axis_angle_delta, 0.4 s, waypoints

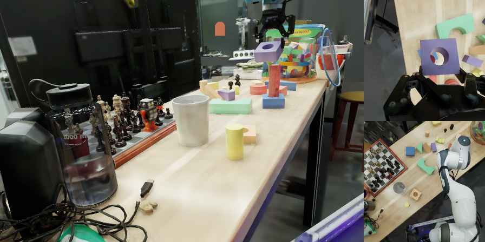R 495 -137 210, -2 10 -99, 95 32 1, 75. Camera -102 564 263, 84 -44 -32, -49 -86 -11

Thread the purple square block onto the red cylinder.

position: -1.1 -0.8 -1.0; rotation: -0.92 0.07 0.39 1.9; gripper: 3.5
